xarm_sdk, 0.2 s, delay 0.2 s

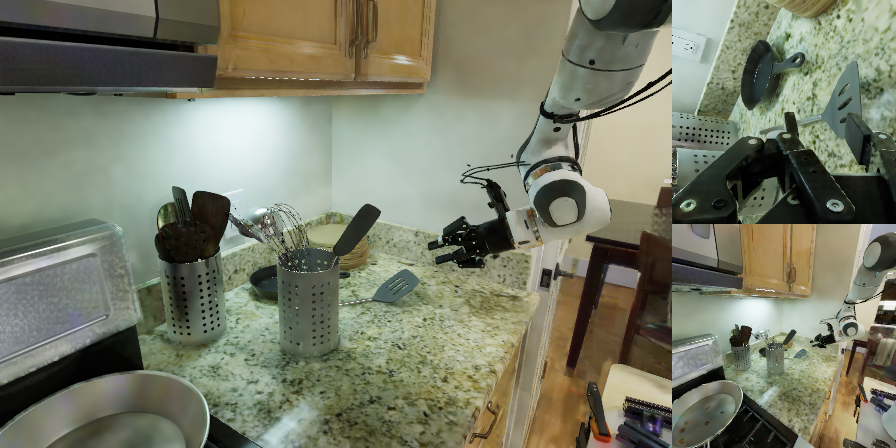R 505 -281 129, 85 30 -42, -25 -47 -85, 41. Camera 119 559 493, 60 -74 -32, -77 -63 1
arm.set_servo_cartesian([504.9, -280.7, 129.1, -116.6, -18.8, -61.5])
arm.set_gripper_position(394)

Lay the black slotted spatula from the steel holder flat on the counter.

arm.set_servo_cartesian([505.3, -281.0, 128.0, -116.5, -18.7, -61.4])
arm.set_gripper_position(387)
